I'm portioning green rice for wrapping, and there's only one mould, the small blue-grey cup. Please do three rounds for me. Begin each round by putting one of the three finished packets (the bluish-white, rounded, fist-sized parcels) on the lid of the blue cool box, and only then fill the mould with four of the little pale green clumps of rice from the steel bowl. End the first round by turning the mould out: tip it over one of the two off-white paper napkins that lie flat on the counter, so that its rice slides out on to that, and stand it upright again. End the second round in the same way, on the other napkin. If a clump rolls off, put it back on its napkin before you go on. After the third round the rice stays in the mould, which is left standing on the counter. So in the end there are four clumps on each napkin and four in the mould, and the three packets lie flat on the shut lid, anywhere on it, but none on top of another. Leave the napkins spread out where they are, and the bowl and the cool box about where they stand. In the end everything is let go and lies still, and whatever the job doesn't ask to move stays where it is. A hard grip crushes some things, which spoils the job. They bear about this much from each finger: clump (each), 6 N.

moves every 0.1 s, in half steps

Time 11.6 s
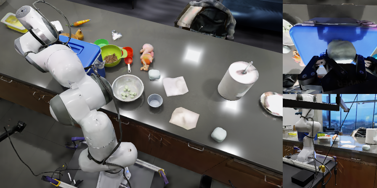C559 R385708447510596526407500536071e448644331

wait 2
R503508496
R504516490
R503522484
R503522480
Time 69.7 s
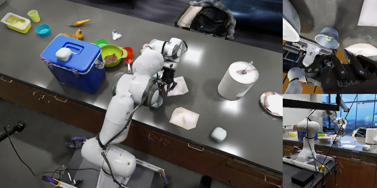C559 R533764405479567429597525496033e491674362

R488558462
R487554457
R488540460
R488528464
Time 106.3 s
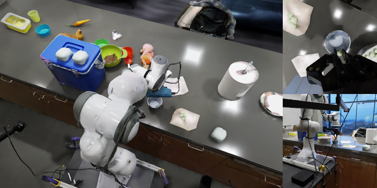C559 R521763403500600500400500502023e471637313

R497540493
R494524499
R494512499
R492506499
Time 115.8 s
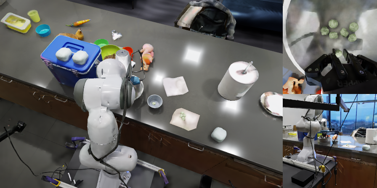C559 R472782433500600500403500476032e465646339

R501506508500500500493
R501500506
R501500506
R501500506
R501500504
hold
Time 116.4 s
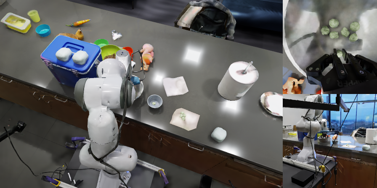C559 R472783434500600500403500476024e465647340

hold
hold
R500488498
R500480498
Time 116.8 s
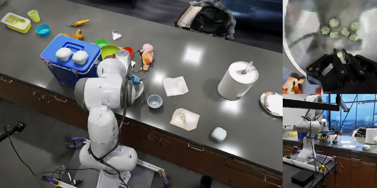C559 R472783435500600500403500476024e465647340

R500448498
R499420494
R505378485
R510344475
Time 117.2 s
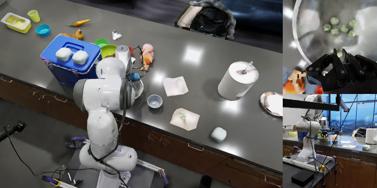C559 R472774437500600500403500476024e465645336

R539352448
R568376422
R605426392
R627466369
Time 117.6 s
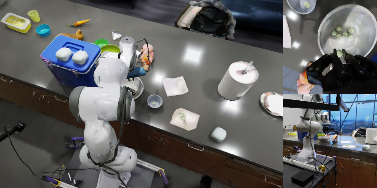C559 R484757431501600500403501478024e466640324

R636494354
R632502350500494502500
R625502355502494502500
R618500363504494503500
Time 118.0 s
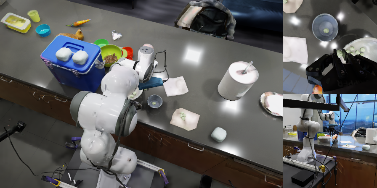C559 R507759411500600497402500478024e469638315

R591522389506494501500
R567544414506492501500
R530552444506492501500
R504550466504492501500
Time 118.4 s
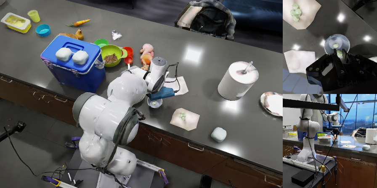C559 R520764400500600498402500478024e470637311

R492534485504494501500
R489518492504494501500
R491506494504494501500
R491500494504494501500
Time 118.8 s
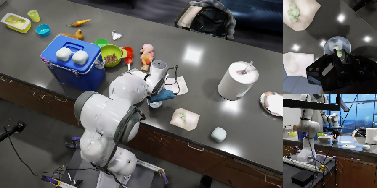C559 R520767399500600498403500478024e471637312

R491500494504496501500
R491500494504496501500
R491500494504496501500
R491498494
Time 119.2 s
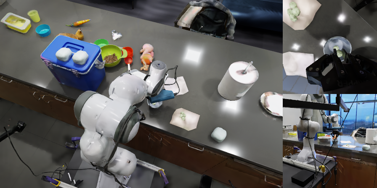C559 R520768399501600498403500476024e471637312

R491494494
R492492497
R494492499
R496496499
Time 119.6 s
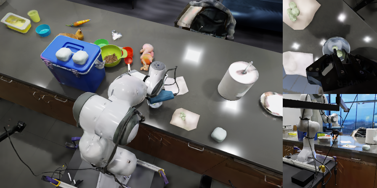C559 R519767398501600500403500475024e470637311

hold
hold
hold
hold
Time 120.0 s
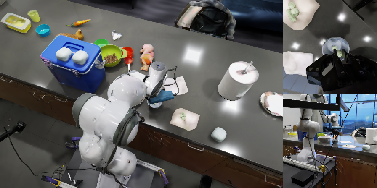C559 R518767398500600500403500475024e470637310

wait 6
R502514502
R502524502
R504546503
R504564503
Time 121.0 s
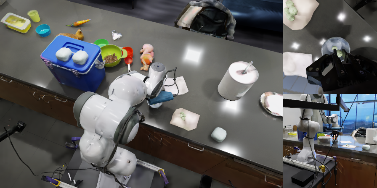C559 R518769398500600500403500475024e471637312

R504562503
R504554503
R504534503500500500511
R504518503500500500511
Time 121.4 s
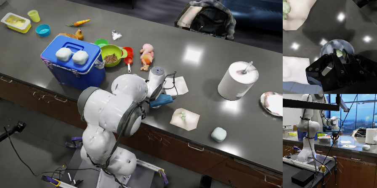C559 R518777398500600500403500476031e472639318

R504506503500500500509
R504500503
R504500503
R504500503
R504500503
R504500503
R504500503
hold
R502486502
R502472502
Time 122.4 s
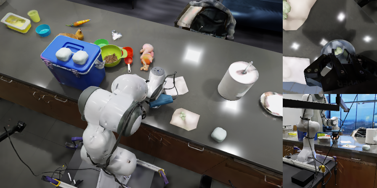C559 R519777398500600500403500476036e472639318

R497432504
R494396499
R468382509
R446382519498504500500
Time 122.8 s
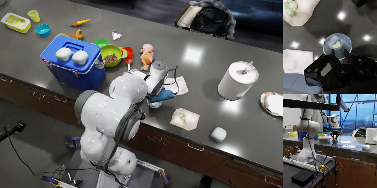C559 R518766402499600502403499475036e471638313

R406414539496508497500
R377448557494510497500
R359476570492512497500
R353490577492512497500
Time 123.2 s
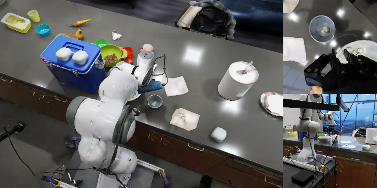C559 R499758412499600504403500477036e467637310

R368508573492514497500
R383526572492514499500
R420556552492512499500
R451582539492510499500
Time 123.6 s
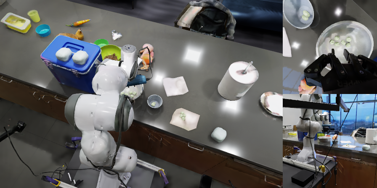C559 R482760421499600502402500480036e465638316

R480580525494508499500
R495568515496508497500
R500540510498506498500
R501516508498506498500
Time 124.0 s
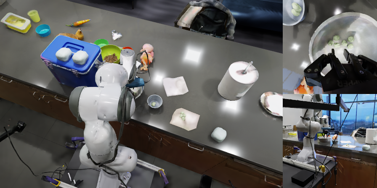C559 R479771424499600500402499482036e466640325

R501500506
R499496504
hold
hold
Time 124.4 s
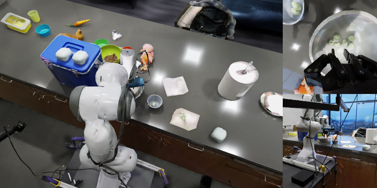C559 R479771425499600501402499483036e466640326

hold
hold
R504500499
R507500497
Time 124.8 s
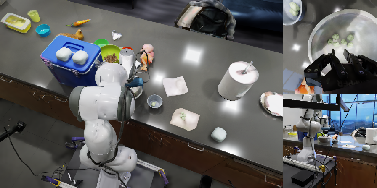C559 R478771425499600501401500484036e466640326

R507500497
R505500497
hold
hold
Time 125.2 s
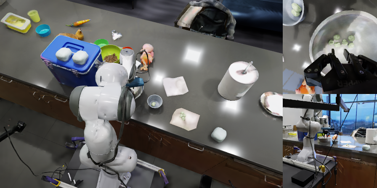C559 R479771424500600500401500484036e466640326

hold
hold
R497512506
R496522512
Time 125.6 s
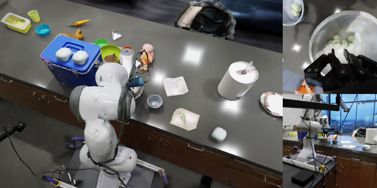C559 R479771424500600500401500484036e466641326

R497536516
R499546520
R501548518
R501546518
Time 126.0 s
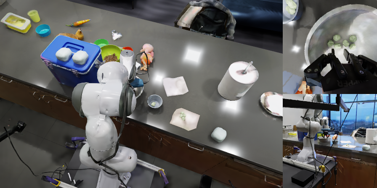C559 R479777425500600497401499484036e466642331

R500540514
R500532512
R501524504506500499500
R503518496506500499500
